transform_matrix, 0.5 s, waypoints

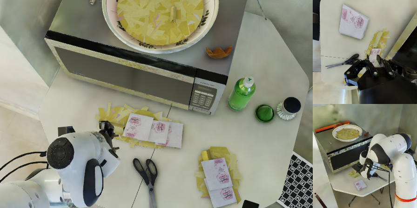R 561 29 121, 36 -9 -93, 86 41 30, 36. Camera 372 -212 1218, 31 14 -94, 38 -92 -2
matrix: -0.356 0.860 0.365 0.561 0.906 0.413 -0.089 0.029 -0.227 0.299 -0.927 0.121; gripper: 0.036

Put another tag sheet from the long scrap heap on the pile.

matrix: -0.107 0.864 0.493 0.570 0.994 0.094 0.053 0.011 -0.001 0.496 -0.869 0.111
